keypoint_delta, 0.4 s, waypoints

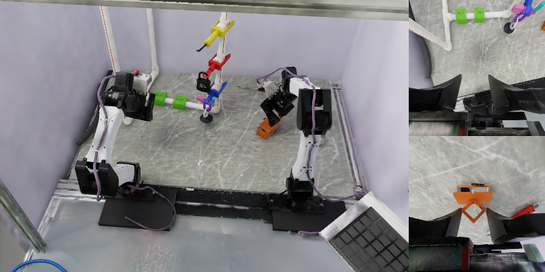R 287 1075 1079, -34 89 31, 65 -1 76, 64. L -237 933 966, 22 69 69, 95 1 -31, 69. Camera 1165, -1 74 68, 100 1 0

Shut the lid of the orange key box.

R458490534589524476536526413 L500500500505500498497500502
